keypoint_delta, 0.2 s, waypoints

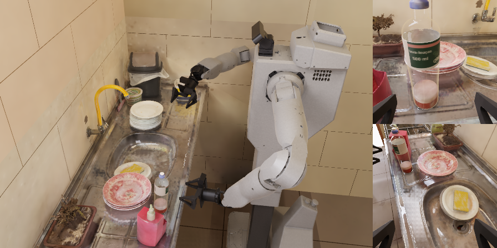R -35 1001 1652, -47 45 -76, -86 -5 50, 88. L -7 1179 1196, -95 11 31, 31 -3 95, 88. Base. Head 0 44. Camera 1315, 0 56 83, 100 0 0

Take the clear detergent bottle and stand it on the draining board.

R500500500504500498496500502 L505499501501500504498500496 B500500500
